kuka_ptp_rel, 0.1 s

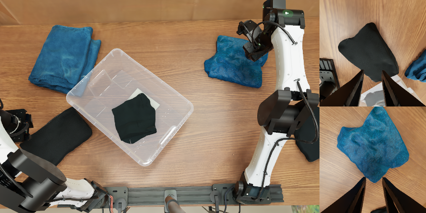R joints -7 132 133 -81 1 -40, 486 -314 155, 19 -4 -98, 53 -83 14, 31. L joints 46 96 82 -75 0 -49, 213 468 146, 0 0 -100, 100 8 1, 35. Camera 30 35 898, 33 -1 -94, -3 -100 0

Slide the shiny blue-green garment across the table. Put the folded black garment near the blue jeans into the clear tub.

R: PTP_REL {A1 -0.23, A2 0.29, A3 0.36, A4 0.08, A5 0.03, A6 -0.50}
R: GRIP(32.1)
L: PTP_REL {A1 0.00, A2 0.00, A3 -0.19, A4 0.19, A5 0.00, A6 -0.45}
L: GRIP(33.9)
